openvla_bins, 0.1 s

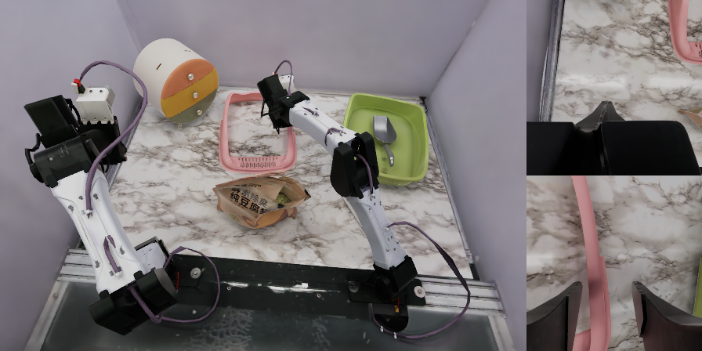R 98 -192 995, 27 -25 93, 95 -9 -30, 53. L -337 -67 682, -2 -37 93, 100 -2 1, 0. Camera 827, 1 -54 -84

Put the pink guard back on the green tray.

129 131 138 128 128 128 153 128 128 128 128 128 128 0
